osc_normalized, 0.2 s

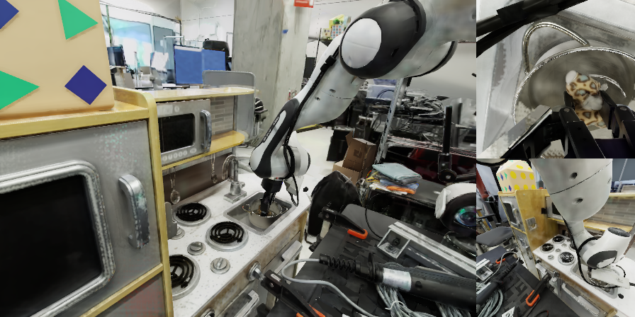R 630 -264 -22, 12 0 -99, -33 94 -4, 31. Camera 215 401 495, 61 -71 -36, -75 -66 5

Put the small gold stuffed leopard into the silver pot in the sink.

[0.002, 0.000, -0.017, -0.002, -0.004, -0.001, -0.18]
